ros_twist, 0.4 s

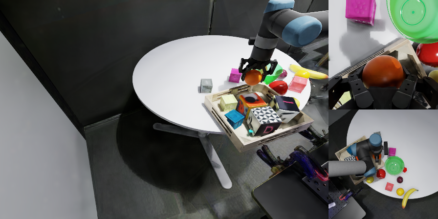R 528 -40 99, -1 1 -100, -62 -79 0, 67. Camera 126 542 548, 66 -23 -71, -41 -91 -8

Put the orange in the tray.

twist: {linear: {x: -0.003, y: 0.001, z: 0.000}, angular: {x: 0.00, y: 0.00, z: 0.00}}
gripper: {position: 0.027}
